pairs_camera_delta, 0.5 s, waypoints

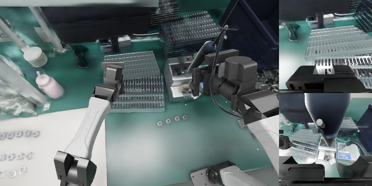R 233 -34 611, -22 -41 89, 96 -23 13, 74. L -110 -21 799, -2 -29 96, 100 -1 1, 11. Camera 788, 0 -41 -91

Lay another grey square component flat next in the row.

R: rotation rx=-0.1 ry=+0.0 rz=+0.0 | L: position x=+0 y=+4 z=+7 rotation rx=-0.5 ry=+0.1 rz=-0.6 grip=+1
